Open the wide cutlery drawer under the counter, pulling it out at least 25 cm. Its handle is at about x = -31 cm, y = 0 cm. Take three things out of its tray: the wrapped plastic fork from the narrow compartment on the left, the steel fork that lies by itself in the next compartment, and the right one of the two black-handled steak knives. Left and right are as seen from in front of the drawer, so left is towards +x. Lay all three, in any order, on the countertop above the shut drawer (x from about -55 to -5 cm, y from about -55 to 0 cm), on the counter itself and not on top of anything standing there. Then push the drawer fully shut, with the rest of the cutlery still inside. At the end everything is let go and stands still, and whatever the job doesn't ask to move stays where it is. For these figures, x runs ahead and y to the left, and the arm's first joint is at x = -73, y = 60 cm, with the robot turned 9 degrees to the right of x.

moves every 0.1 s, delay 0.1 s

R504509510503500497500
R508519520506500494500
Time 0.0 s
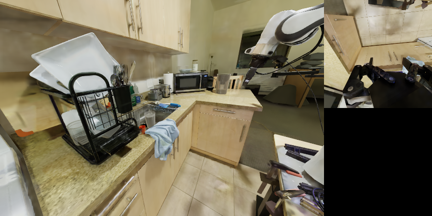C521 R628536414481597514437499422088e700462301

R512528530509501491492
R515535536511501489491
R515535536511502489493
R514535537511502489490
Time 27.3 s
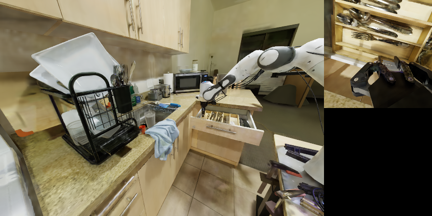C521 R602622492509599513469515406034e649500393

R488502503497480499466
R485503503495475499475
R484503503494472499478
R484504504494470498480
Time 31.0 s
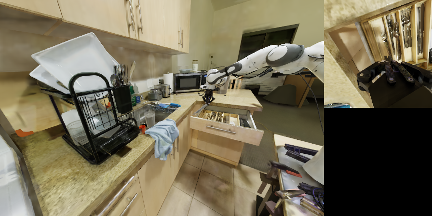C521 R617598500493600495559500419006e665500396

R543470518497526505495
R545472518497527504495
R547475519497527503495
R550479519498527502495
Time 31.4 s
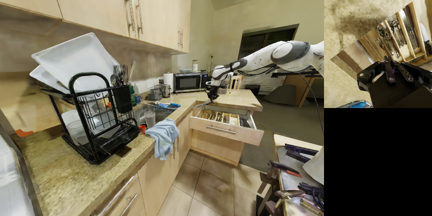C521 R628591503487599494535499406006e670498395

R551482520499526502495
R552486521499526501495
R553488522500527501495
R553491523501527500495
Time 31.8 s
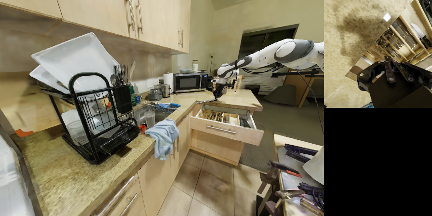C521 R641588506484599496509497400006e675496394

R553493525501527500495
R553494527502527500495
R552494528503526500495
R553494530503526500495
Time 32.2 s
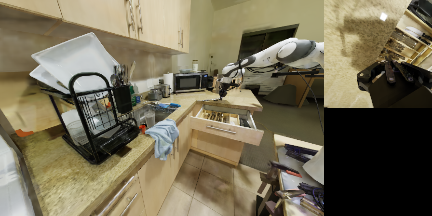C521 R655589509483599498482495402006e679496394

R553493531503526499495
R552493531503526499495
R547494531504524499495
R537496529504519500495
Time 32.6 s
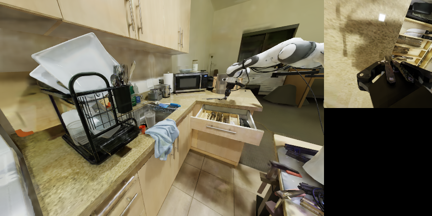C521 R669588513485599502457496410006e682496394

R530502528504515500495
R525507526503512500495
R522509526503510500495
R519509525504508500495
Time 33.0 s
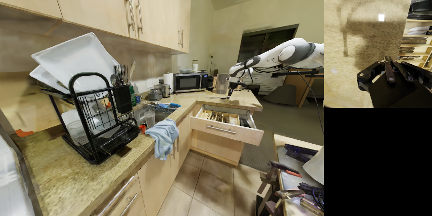C521 R676589515485599504445495417006e683497394

R515509524504505500495
R512508522504503500495
R510507521504501500495
R509507520504501500495
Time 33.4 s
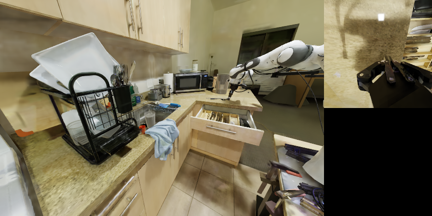C521 R677592516485599505441496419006e684499395

R509508520503501499495
R509507519503500499495
R509505519503500499495
R509503519503500499495
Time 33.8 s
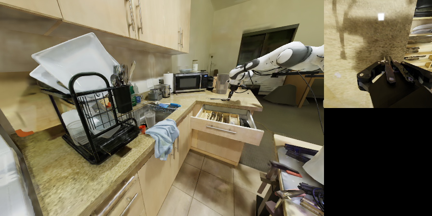C521 R677594516485599505441495420006e684500395

R509501519504500499495
R509501519504500499495
R509500519504500499495
R509499518503500499495
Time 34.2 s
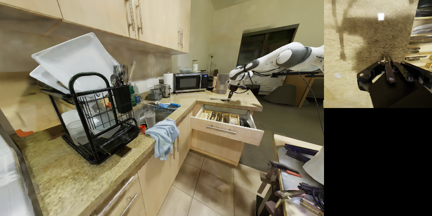C521 R678596516485599505441495420006e684501396

R508494518504500499495
R507494515503499499495
R505494511502499499495
R504494508
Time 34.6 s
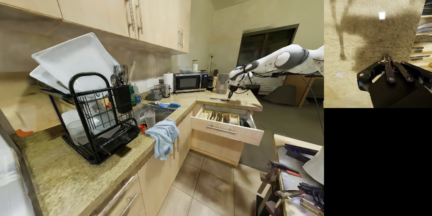C521 R679596520485599508440497420006e684504397

R502494503
R501494500
R501494497
R501494497
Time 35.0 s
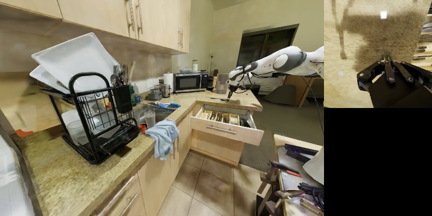C521 R679596521485598509441498420006e684506398

R501495497
R500495498
R500496498
R500497498
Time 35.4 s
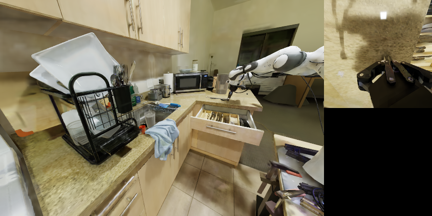C521 R680595521485599508441498419006e684506398

R500497498
R499497497
R499498497
R499498497
R499500497
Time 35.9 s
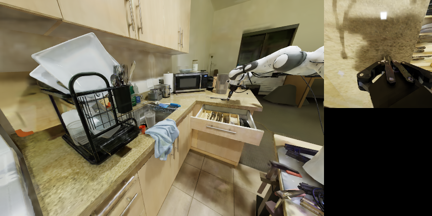C521 R680594521485599508441498419006e684506398

R499501497
R499501497
R499501498
hold
